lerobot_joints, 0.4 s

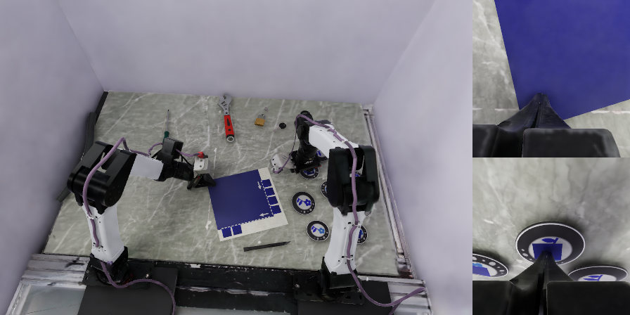R joints 9 120 85 -56 1 -99, 393 -278 27, 0 -1 -100, 95 32 -1, 0. L joints -18 114 50 9 60 50, 319 61 20, 2 -92 -40, -100 -2 -1, 0. Camera -133 -42 920, 53 3 -85, 6 -100 1
{"right_j1.pos": 9.2, "right_j2.pos": 119.9, "right_j3.pos": 85.1, "right_j4.pos": -55.8, "right_j5.pos": 0.7, "right_j6.pos": -99.4, "right_grip.pos": 0, "left_j1.pos": -17.7, "left_j2.pos": 113.6, "left_j3.pos": 49.8, "left_j4.pos": 9.5, "left_j5.pos": 59.8, "left_j6.pos": 50.2, "left_grip.pos": 0}

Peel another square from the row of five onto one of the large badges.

{"right_j1.pos": 17.6, "right_j2.pos": 105.8, "right_j3.pos": 76.4, "right_j4.pos": -54.2, "right_j5.pos": 0.3, "right_j6.pos": -89.0, "right_grip.pos": 0, "left_j1.pos": -17.3, "left_j2.pos": 115.1, "left_j3.pos": 49.4, "left_j4.pos": 6.3, "left_j5.pos": 56.6, "left_j6.pos": 50.8, "left_grip.pos": 0}
